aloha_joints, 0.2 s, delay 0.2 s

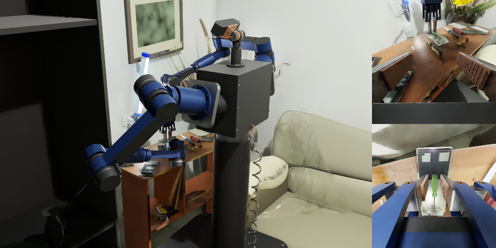R joints -6 63 -82 -88 -70 -95, 452 -188 25, -1 0 -100, -29 -96 0, 22. L joints 63 66 -117 44 55 -89, 269 6 77, 58 -66 -47, -75 -66 0, 74. Camera -809 1382 844, 55 -76 -34, -81 -59 0
[1.107, 1.146, -2.034, 0.770, 0.954, -1.549, 0.98, -0.108, 1.097, -1.437, -1.540, -1.222, -1.654, 0.30]

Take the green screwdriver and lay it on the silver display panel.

[1.107, 1.146, -2.034, 0.770, 0.954, -1.549, 1.00, -0.037, 1.064, -1.474, -1.484, -1.261, -1.651, 0.83]
